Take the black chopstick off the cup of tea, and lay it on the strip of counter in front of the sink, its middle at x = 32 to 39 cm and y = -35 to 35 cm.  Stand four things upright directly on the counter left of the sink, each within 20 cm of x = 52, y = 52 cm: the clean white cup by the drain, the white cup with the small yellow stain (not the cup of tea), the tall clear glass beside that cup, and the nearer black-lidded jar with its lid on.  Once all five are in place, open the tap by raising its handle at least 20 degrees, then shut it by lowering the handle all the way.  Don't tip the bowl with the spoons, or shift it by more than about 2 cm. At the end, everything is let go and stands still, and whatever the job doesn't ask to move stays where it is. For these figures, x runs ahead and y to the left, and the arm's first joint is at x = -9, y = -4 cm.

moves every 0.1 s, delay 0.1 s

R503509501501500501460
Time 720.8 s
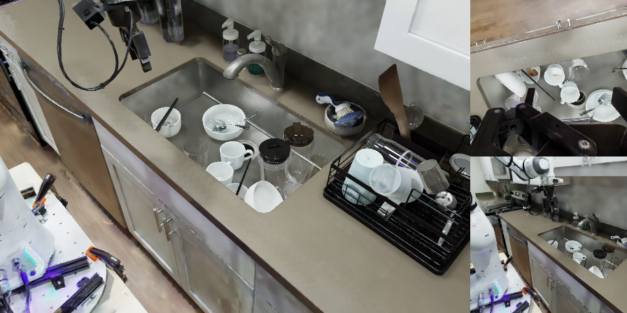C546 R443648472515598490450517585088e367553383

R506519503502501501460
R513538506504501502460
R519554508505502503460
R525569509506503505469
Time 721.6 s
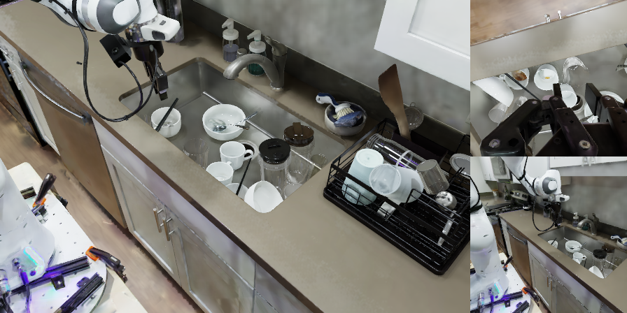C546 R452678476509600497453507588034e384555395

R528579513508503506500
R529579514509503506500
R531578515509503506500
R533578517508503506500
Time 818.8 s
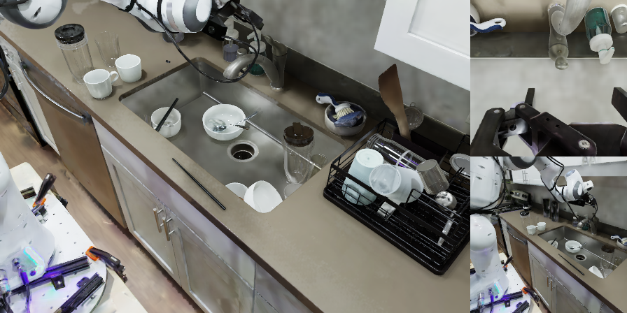C546 R513649532552570550430501572088e411570418

hold
hold
hold
hold
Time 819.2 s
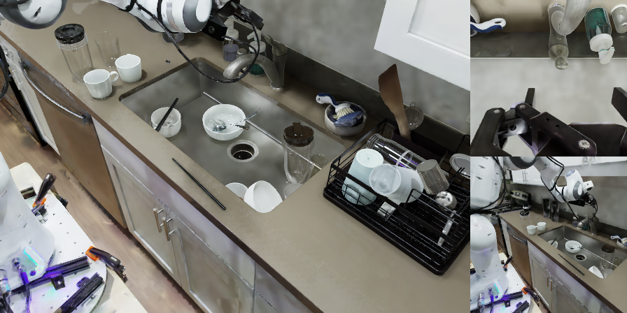C546 R513649532552570550430501572088e411570418

done
